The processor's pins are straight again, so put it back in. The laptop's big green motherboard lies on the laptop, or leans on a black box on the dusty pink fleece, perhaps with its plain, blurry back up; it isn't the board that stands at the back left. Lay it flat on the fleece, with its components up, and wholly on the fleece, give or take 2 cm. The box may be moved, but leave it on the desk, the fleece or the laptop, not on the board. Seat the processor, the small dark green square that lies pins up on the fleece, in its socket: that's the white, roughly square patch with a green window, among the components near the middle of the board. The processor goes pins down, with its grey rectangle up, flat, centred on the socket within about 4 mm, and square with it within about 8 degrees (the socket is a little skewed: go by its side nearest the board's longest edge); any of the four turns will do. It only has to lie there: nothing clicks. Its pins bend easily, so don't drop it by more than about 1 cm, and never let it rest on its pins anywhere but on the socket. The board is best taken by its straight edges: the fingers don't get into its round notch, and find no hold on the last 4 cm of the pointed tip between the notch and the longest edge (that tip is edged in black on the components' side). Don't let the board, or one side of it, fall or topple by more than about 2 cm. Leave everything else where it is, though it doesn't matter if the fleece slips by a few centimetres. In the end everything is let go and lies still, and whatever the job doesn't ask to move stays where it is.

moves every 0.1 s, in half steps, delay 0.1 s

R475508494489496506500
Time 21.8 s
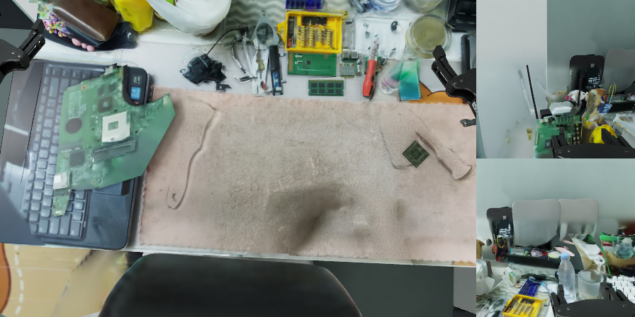C581 R588659317479528594597499522063e575649198 L424659325528526592596499472063e431650206

R447514489478490512500
R412522480470484513500e540488495
R392530474462484516500e543488501
R387534468462484515500
R389532470465486512500
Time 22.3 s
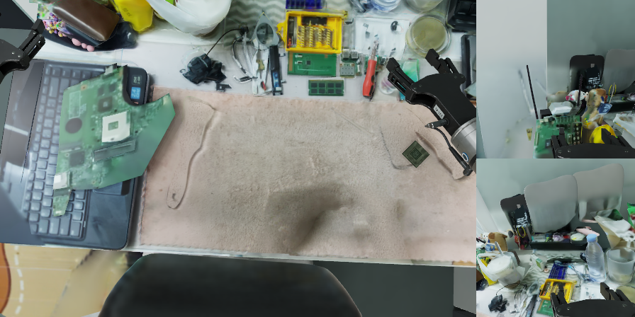C581 R566665311463549579593523529063e580648200 L424659325528526592596499472063e431650206

R386532471467488512500
R384530473469490511500e508500537
R382530473469490509500e509498543
R388530472471490507500
R386530473471490507500
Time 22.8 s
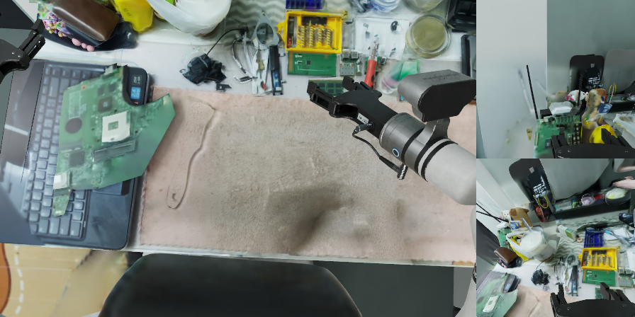C581 R536674304451565559587542526063e580648211 L424659325528526592596499472063e431650206

R382528471469490509500e485498565
R382530471469492507500e487494569
R386532473468492505500
R384532473466492506500
R380530472464492506500
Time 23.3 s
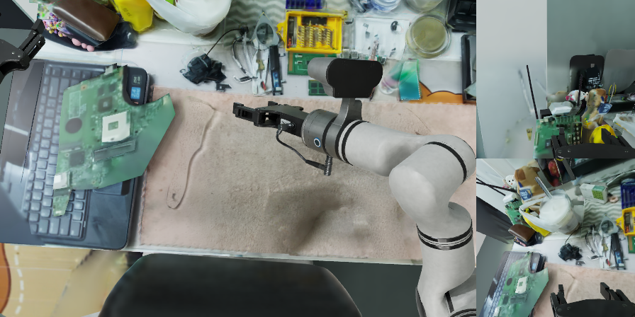C581 R506683296443575534582555515063e573647228 L424659325528526592596499472063e431650206

R379532470463490506500e459474580
R379534468458490505500e461464584
R413524480468494503500
R435512487478494504500
R466506493490498502500
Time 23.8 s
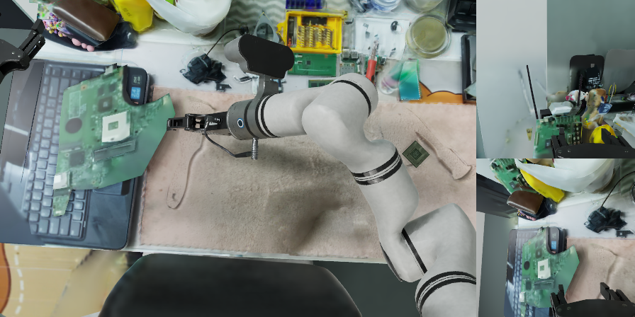C581 R481691290439579506579561501063e562642244 L424659325528526592596499472063e431650206

R488500498e506490513
Re512494510
R503500504
hold
hold
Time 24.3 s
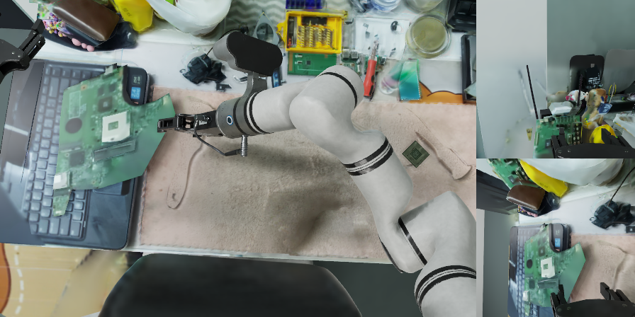C581 R480691290439579506579561501063e563642243 L424659325528526592596499472063e431650206

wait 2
R496500490500504514492
R493502483503508528492
R492506479500512535495
R491504481500512536500e545526430
R493504485500512536500e547516439
R503508491500514535500
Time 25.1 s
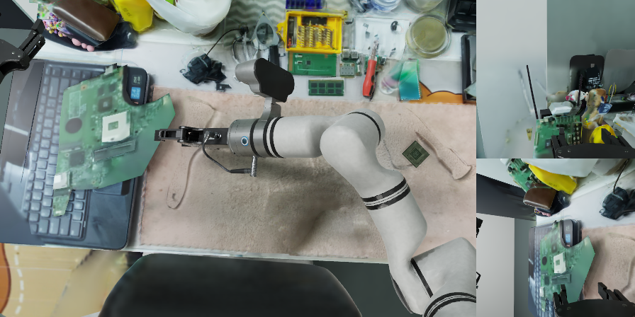C581 R477691285418555514556583499056e568648229 L424659325528526592596499472063e431650206

R501512494498514535500
R494510491498512535500e507508458
R497510496496512537500e504504477
R502514500496510537500
R500512502496508523500
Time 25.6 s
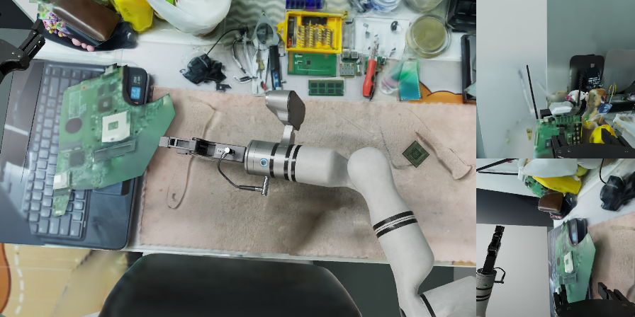C581 R478696284407529521529596496056e570650221 L424659325528526592596499472063e431650206

R493504497496504511500
R496506501499502506500e510496512
R498512500e513494518
R505514503499502504500
R503508504
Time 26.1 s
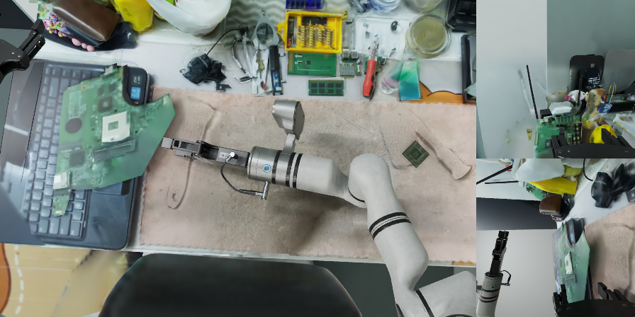C581 R477698284406525522524597494056e570650222 L424659325528526592596499472063e431650206

hold
R496496501e507498505
Re509498505
R502500502
R502500502
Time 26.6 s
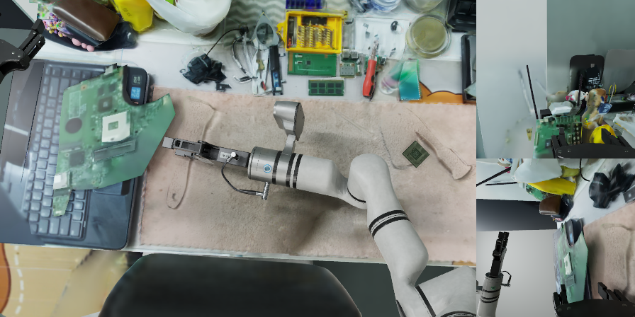C581 R477698284405524522523597494056e570649223 L424659325528526592596499472063e431650206

hold
hold
hold
R500502500
R500504500
R500506500
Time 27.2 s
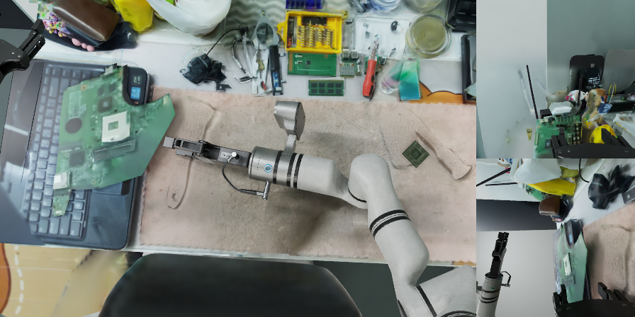C581 R477699284406524522524597494056e570649224 L424659325528526592596499472063e431650206

R498504500
R498502498e510496512
R498502498e514494514
R503506504
R503508504
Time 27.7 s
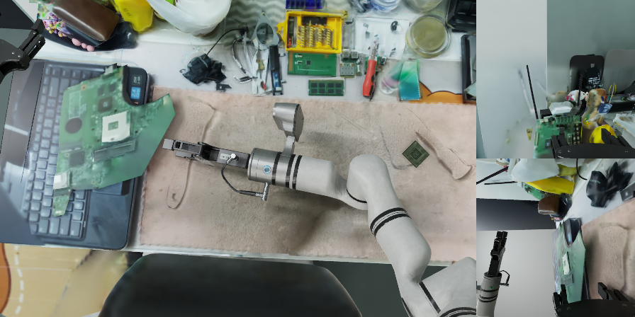C581 R477699284405524522523597494056e571649225 L424659325528526592596499472063e431650206

R502510502
R500500500
R500500500500500500500
hold
hold
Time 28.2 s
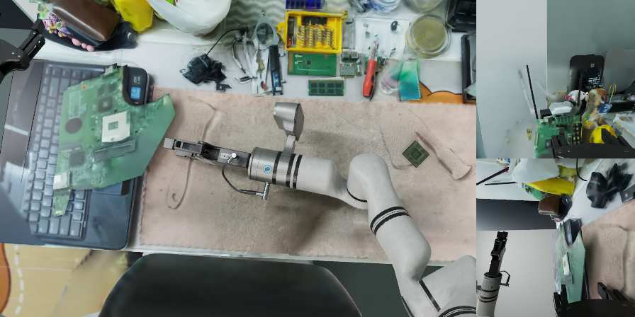C581 R477699284405523522523597494055e571649226 L424659325528526592596499472063e431650206

hold
hold
R487500504
R471498509500500498500
R465498510
R468498505
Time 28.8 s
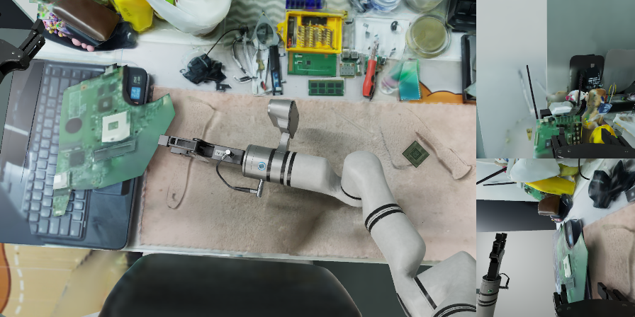C581 R472699285406524522524597494055e569648228 L424659325528526592596499472063e431650206

R472498505
R484498503e503494516
R486498502e505494515
R491500510
R487498506
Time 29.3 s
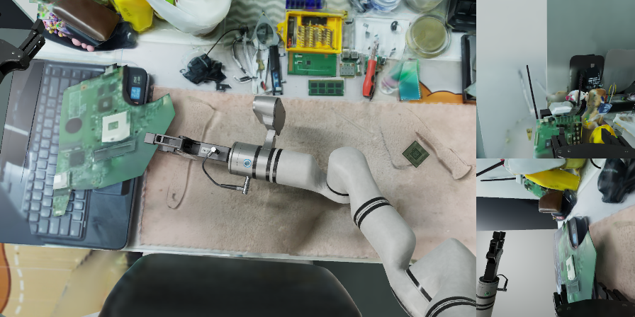C581 R468699286405524522524597494055e567648230 L424659325528526592596499472063e431650206

R484498503
R485498505
R487498504
R492498501
Re507496507
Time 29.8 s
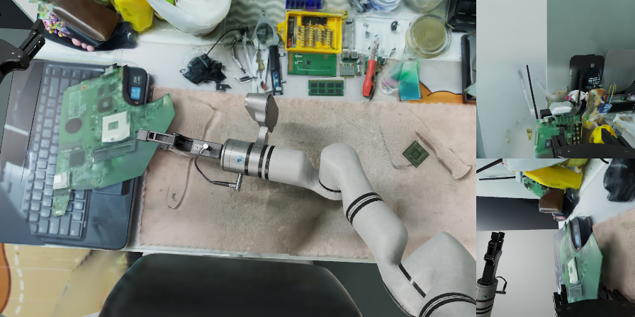C581 R465699287405524522524597494055e565647232 L424659325528526592596499472063e431650206

Re510496509
R503498504
hold
hold
hold
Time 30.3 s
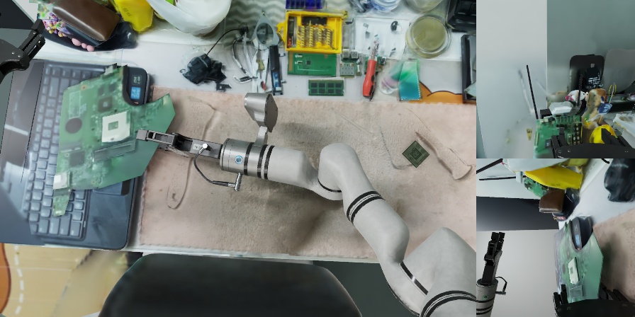C581 R465699287405524522524597494055e566647233 L424659325528526592596499472063e431650206

hold
R494500501
R488500504
R488498502
R494498501
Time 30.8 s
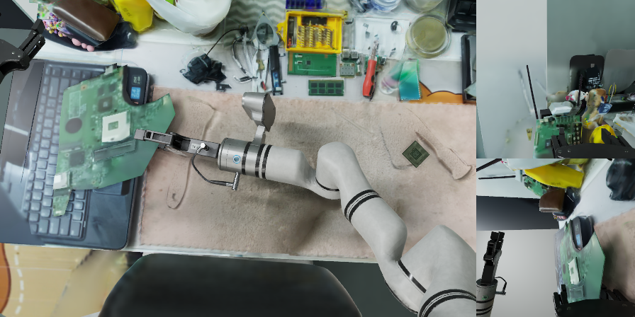C581 R463699287405524521523597494055e565647234 L424659325528526592596499472063e431650206

hold
hold
hold
R498500500500500500460
R498500500500500500460
R500500500500500500460
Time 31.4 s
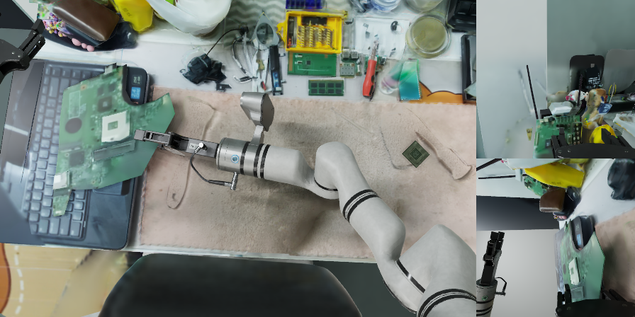C581 R463700288405524522524597494017e565647234 L424659325528526592596499472063e431650206

R500498500500500500476
R500498500500500500490
R502506500500500498494
R502506500500500498494
R502506500500500498494
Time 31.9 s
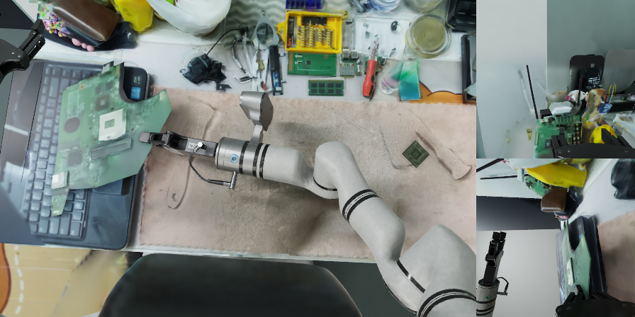C581 R463698288405523522523597494007e566647234 L424659325528526592596499472063e431650206

R506496499
R510486498
R506470499
R498456502
R521450480502502500495
R548450459504504497500
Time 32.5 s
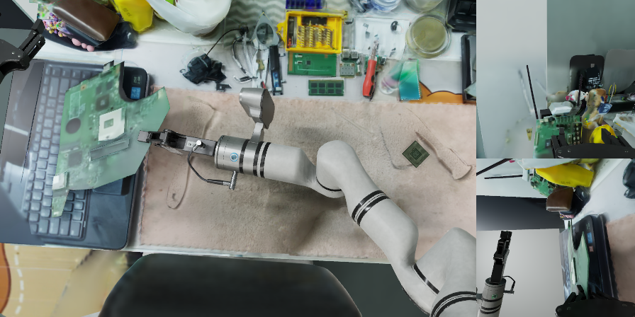C581 R464691286406525522524597494004e574645231 L424659325528526592596499472063e431650206

R561462453504506497500e597478461
R562478459503506495500e583476462
R553486467497506496496
R553486467502504498496
R559486464502504498496
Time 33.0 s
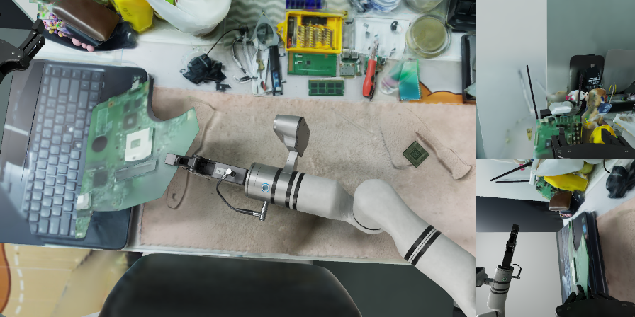C581 R480685274408529527529596495004e594640219 L424659325528526592596499472063e431650206

R556490468499506496496
R557494476499506496496
R563496479502504498496
R560496484502504498496
R558498492500506498496
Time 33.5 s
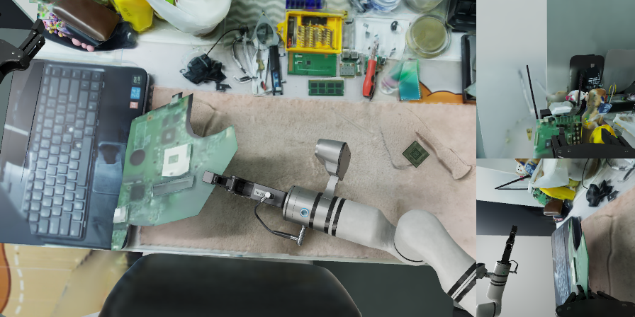C581 R495686269411533531533594495004e602636209 L424659325528526592596499472063e431650206

R561502500500506498496
R558506505500506498496
R543508505
R532506507500502500496
R524504510
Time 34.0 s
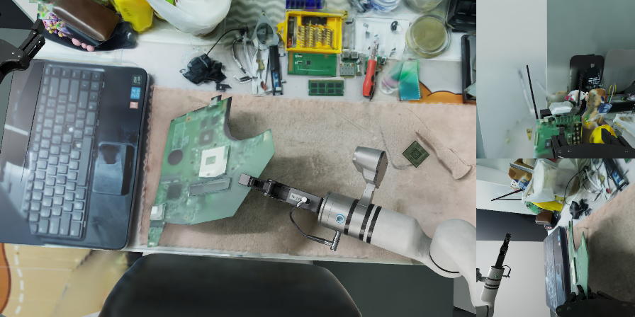C581 R509691270414537534537593494004e605633202 L424659325528526592596499472063e431650206

R517500507500502502496
R513498508
R505492503
R501494504
R498496502500500502496
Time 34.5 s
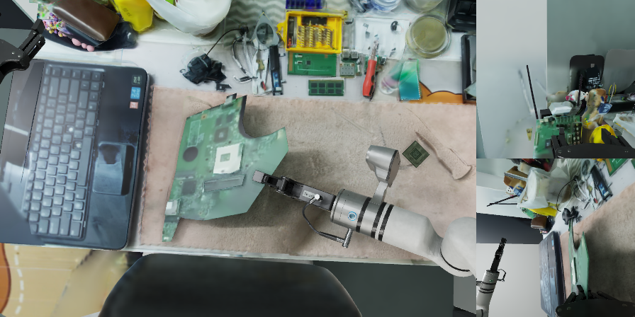C581 R513693270414538535538592494004e605633202 L424659325528526592596499472063e431650206

R501498506
R501500506
R503504506e489510496
R501502506e491508493
hold
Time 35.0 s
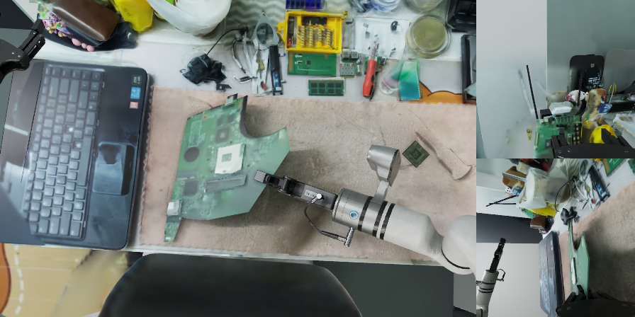C581 R513694271414537535537593494004e604633202 L424659325528526592596499472063e431650206

hold
hold
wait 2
R503508504493502493529
R507516505485504484529
R506526501487500482522
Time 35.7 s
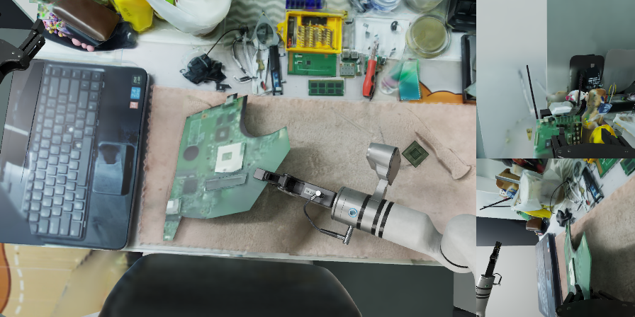C581 R514697272417544535542590486027e605632204 L424659325528526592596499472063e431650206

R506536499489500484505
R507532495489500484500
R509518492491498483500
R515506495493496481500
R521502494494496479500
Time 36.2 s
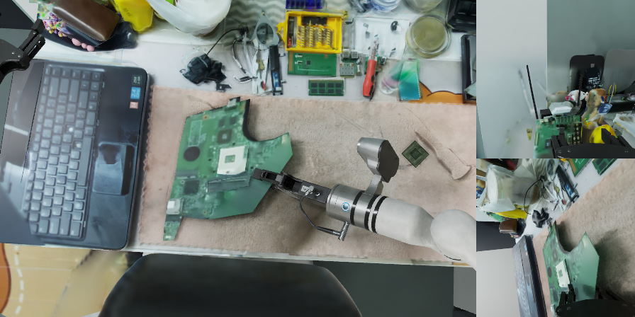C581 R517704270425560530554580475032e612624215 L424659325528526592596499472063e431650206

R525496494499496484500
R530494495503496491500
R532496486
R535498478
R521500480
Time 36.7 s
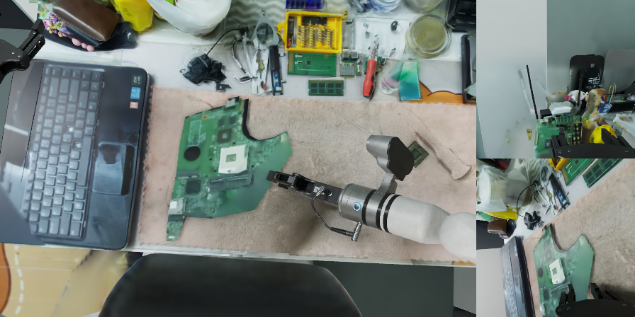C581 R525703269430565529561576478032e616616221 L424659325528526592596499472063e431650206

R506502487
R497498494
R495498495
R495498495
R495498495
R497498496
R497498496
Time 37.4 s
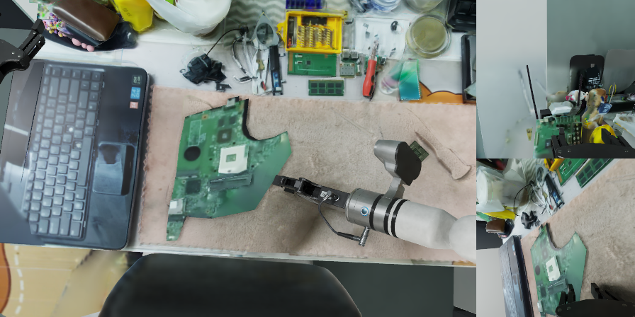C581 R526704268430565528561576476032e617616218 L424659325528526592596499472063e431650206

hold
hold
hold
hold
R523490502492504491520
R543478505485508484520
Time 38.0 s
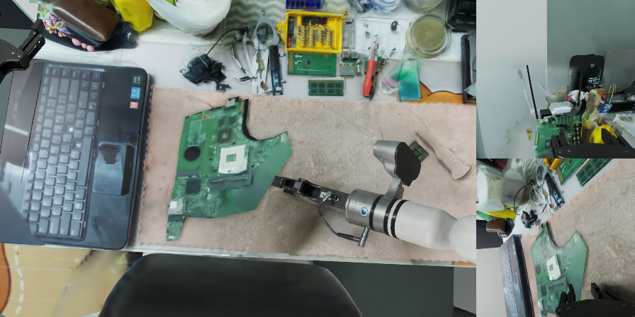C581 R526703266431567526561574471039e617609222 L424659325528526592596499472063e431650206

R579466523485508474512
R598464530483510468500
R608468539482512466500
R606472539483514468500
R609484530481514469500
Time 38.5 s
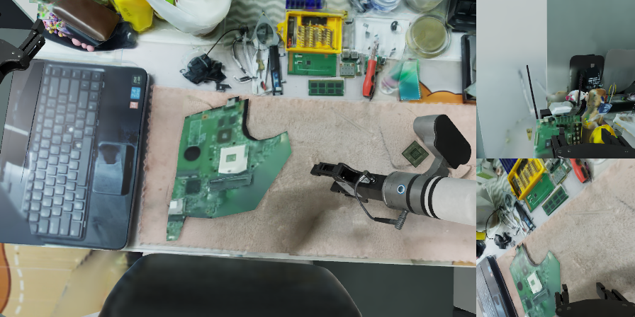C581 R549696271452586518571550450051e615582240 L424659325528526592596499472063e431650206

R609494530482512466500
R607502531480518467500
R604508529482514466500
R600518528482518463500
R591526525481520461500
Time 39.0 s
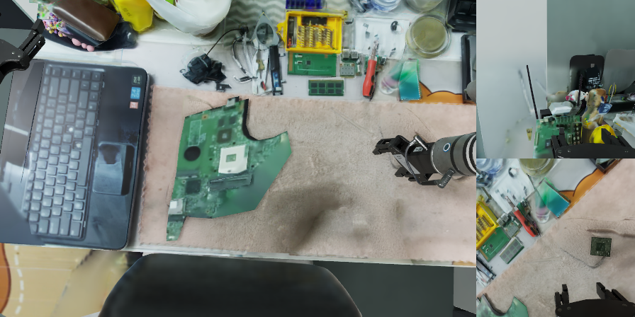C581 R580698280487599506570513430051e610575246 L424659325528526592596499472063e431650206

R562524518485512470500
R536520510491506481500
R512512502494502491500e497522509
R502504500e504514499
R499502496
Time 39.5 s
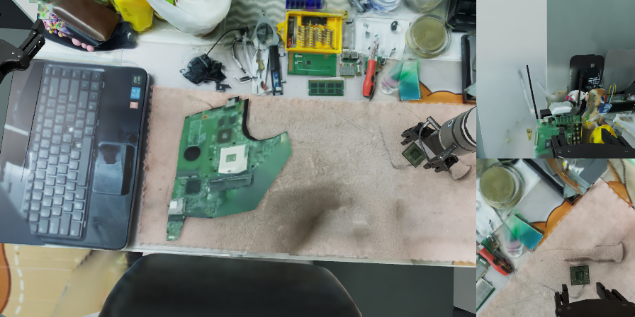C581 R587701282500600500567500426051e607579252 L424659325528526592596499472063e431650206

R502502498
hold
hold
R504504501
R509508503
R506508501
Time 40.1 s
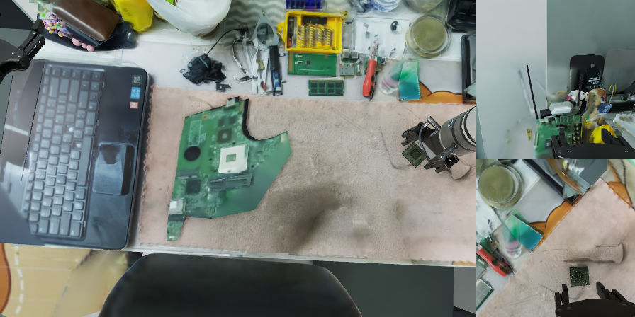C581 R588702282500600500567500426051e608580251 L424659325528526592596499472063e431650206

R504510501e516528485
R505512503500498500500e517536483
R512514496
R506512497
R505512503
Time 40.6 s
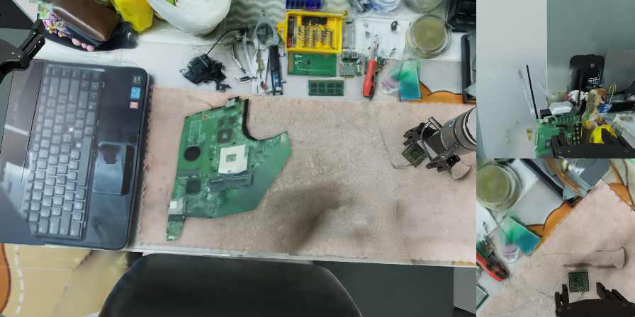C581 R589704283500600500568499427051e610586249 L424659325528526592596499472063e431650206

R502512502500498502500e512530486
R502512502e513534484
R505516495
R503514495
R498508500
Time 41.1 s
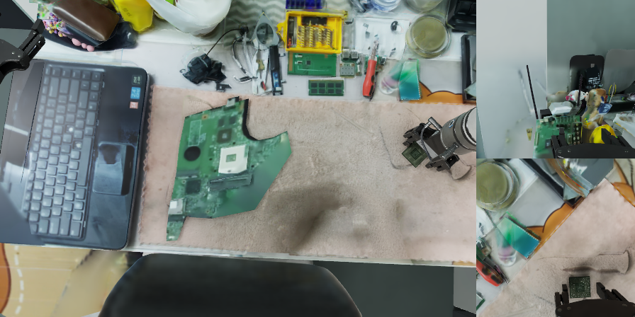C581 R590707283500600500569500427051e611591247 L424659325528526592596499472063e431650206

R500506500
R500506500e503516493
R502508500e505518493
R502508498
R500508498
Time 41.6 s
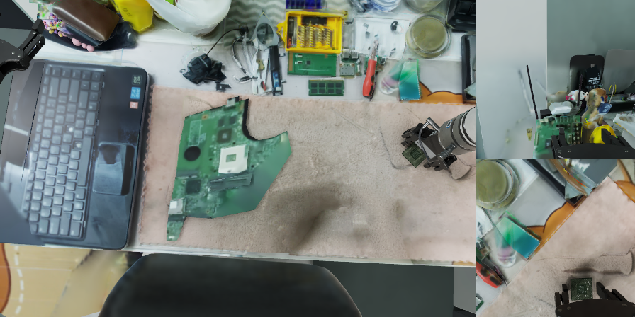C581 R590709283500600500569500427051e611593247 L424659325528526592596499472063e431650206

R498506500
R500506500
R502506500
R502508498
R500508498
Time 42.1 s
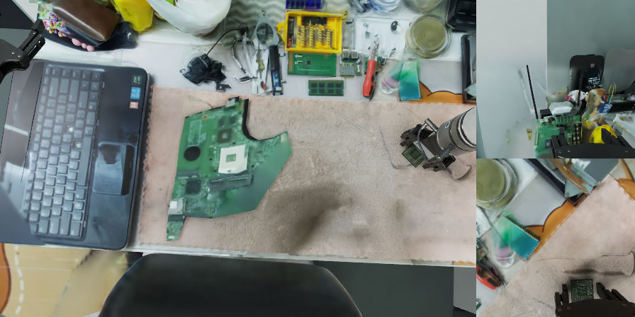C581 R590710283500600500569500427051e611594247 L424659325528526592596499472063e431650206

R500500500
hold
R500498500
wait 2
R500498500500500500495
R500498500500500500495
R500498500500500500490
R500498498500500500490
R500500498500500500490
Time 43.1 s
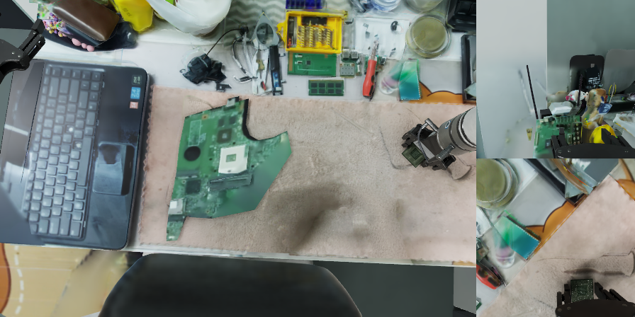C581 R590709283500600500569500427040e611594247 L424659325528526592596499472063e431650206

R500500500500500500490
R500500500500500500493
R500500500500500500494
R500500500500500500495
R500500500500500500495
R500500500500500500505
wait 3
R488486498499496506500 L522500486500512498489
R477470494500494514500 L544502472502526498489
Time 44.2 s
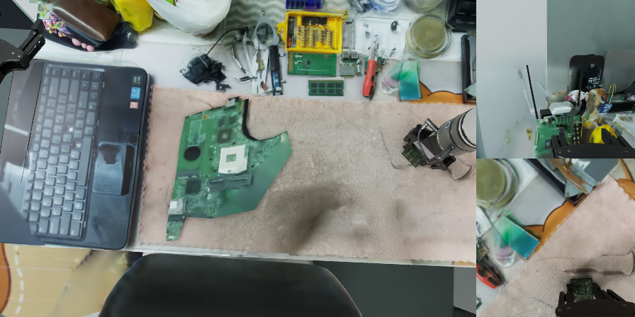C581 R589708283498600499570501429036e612593245 L426659324531526592595498469059e429649205

R460450491503488530500 L571504454503538495493
R449438486503480542500 L592504442503544493500e458484477
R445438485504482546500 L603504436503544491500e463484476
R442442481504482548500 L597506435501540494500
R437444478506482550500 L599504437503538493500
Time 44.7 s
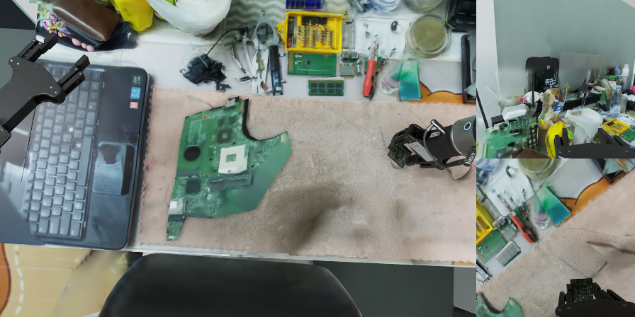C581 R573692280459591500577535446036e618593235 L451660308565521573575496434053e423647202

R434444481508484549500 L601504436503536493500
R428446480510484549500 L603504436503534493500
R423446478513482551500 L603502438503534493500e494496491
R421448479515484550500 L603502440505534491500e491496493
R422448481515486550500 L597504439503532493500
